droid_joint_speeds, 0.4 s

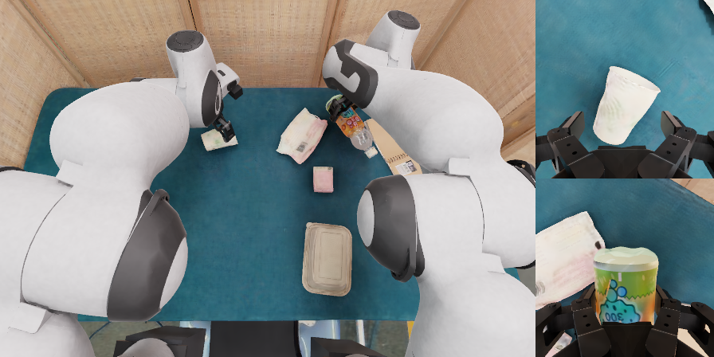R joints 5 45 -5 -85 15 126 -88, 704 -206 69, -5 15 -99, 57 -81 -15, 57. L joints -28 31 21 -111 -19 139 1, 618 153 83, 1 -4 -100, -67 -74 2, 85. Camera 179 -18 864, 36 2 -93, 7 -100 1

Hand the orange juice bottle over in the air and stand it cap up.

[-0.17, -0.36, 0.30, -0.48, 0.71, -0.03, 0.25, 0.80, 0.22, -0.31, -0.14, -0.12, -0.84, -0.46, -0.15, 0.00]
